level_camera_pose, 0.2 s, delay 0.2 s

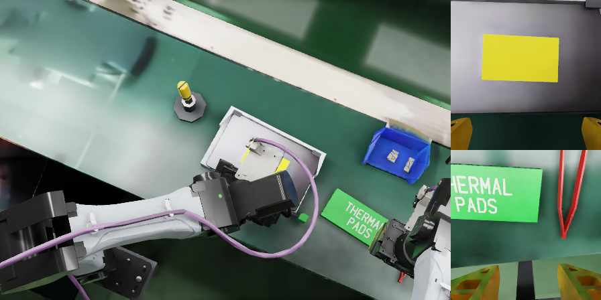R 293 961 49, 0 100 0, 87 0 -49, 40. L 51 977 172, 26 89 38, 88 -6 -47, 80. Camera 1064, 0 97 24, 100 0 0
R573740262500600500587500451040 L513744293526589538588494453080

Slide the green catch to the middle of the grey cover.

R567740265500600501587500451040 L494741295513596524587500452080
